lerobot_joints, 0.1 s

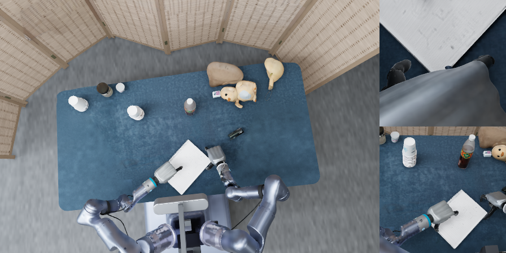R joints 45 -85 9 -112 -20 61 -57, 334 -152 29, -16 36 -92, 98 -7 -20, 98, tips 19 61 142, 25 144 151, -9 77 98, -18 85 79, -40 99 85. L joints -39 -92 5 -89 96 54 22, 269 62 33, -9 -31 -95, 62 -76 19, 100, tips -18 65 132, -10 154 141, 9 86 83, 29 82 78, 45 94 67. Camera 323 -24 1411, 15 -2 -99, -8 -100 1
{"right_j1.pos": 44.5, "right_j2.pos": -84.6, "right_j3.pos": 9.3, "right_j4.pos": -112.2, "right_j5.pos": -20.4, "right_j6.pos": 60.9, "right_j7.pos": -57.0, "right_grip.pos": 100, "right_thumb_x.pos": 19.4, "right_thumb_y.pos": 61.2, "right_thumb_z.pos": 141.9, "right_index_x.pos": 25.3, "right_index_y.pos": 143.7, "right_index_z.pos": 150.9, "right_middle_x.pos": -8.6, "right_middle_y.pos": 77.0, "right_middle_z.pos": 97.6, "right_ring_x.pos": -17.7, "right_ring_y.pos": 85.1, "right_ring_z.pos": 78.6, "right_little_x.pos": -40.4, "right_little_y.pos": 98.6, "right_little_z.pos": 85.3, "left_j1.pos": -38.9, "left_j2.pos": -91.6, "left_j3.pos": 5.4, "left_j4.pos": -88.7, "left_j5.pos": 96.5, "left_j6.pos": 54.4, "left_j7.pos": 21.9, "left_grip.pos": 95, "left_thumb_x.pos": -17.8, "left_thumb_y.pos": 65.0, "left_thumb_z.pos": 131.9, "left_index_x.pos": -10.4, "left_index_y.pos": 154.4, "left_index_z.pos": 141.4, "left_middle_x.pos": 9.1, "left_middle_y.pos": 86.1, "left_middle_z.pos": 82.7, "left_ring_x.pos": 29.2, "left_ring_y.pos": 81.6, "left_ring_z.pos": 78.4, "left_little_x.pos": 44.9, "left_little_y.pos": 94.1, "left_little_z.pos": 66.9}

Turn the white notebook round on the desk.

{"right_j1.pos": 43.4, "right_j2.pos": -85.2, "right_j3.pos": 8.6, "right_j4.pos": -112.2, "right_j5.pos": -21.9, "right_j6.pos": 61.4, "right_j7.pos": -56.8, "right_grip.pos": 100, "right_thumb_x.pos": 19.4, "right_thumb_y.pos": 61.2, "right_thumb_z.pos": 141.9, "right_index_x.pos": 25.3, "right_index_y.pos": 143.7, "right_index_z.pos": 150.9, "right_middle_x.pos": -8.6, "right_middle_y.pos": 77.0, "right_middle_z.pos": 97.6, "right_ring_x.pos": -17.7, "right_ring_y.pos": 85.1, "right_ring_z.pos": 78.6, "right_little_x.pos": -40.4, "right_little_y.pos": 98.6, "right_little_z.pos": 85.3, "left_j1.pos": -38.2, "left_j2.pos": -92.1, "left_j3.pos": 6.1, "left_j4.pos": -87.7, "left_j5.pos": 97.2, "left_j6.pos": 55.1, "left_j7.pos": 21.5, "left_grip.pos": 93, "left_thumb_x.pos": -17.9, "left_thumb_y.pos": 64.8, "left_thumb_z.pos": 132.0, "left_index_x.pos": -10.4, "left_index_y.pos": 154.6, "left_index_z.pos": 141.3, "left_middle_x.pos": 9.1, "left_middle_y.pos": 86.1, "left_middle_z.pos": 82.7, "left_ring_x.pos": 29.2, "left_ring_y.pos": 81.6, "left_ring_z.pos": 78.4, "left_little_x.pos": 44.9, "left_little_y.pos": 94.1, "left_little_z.pos": 66.9}
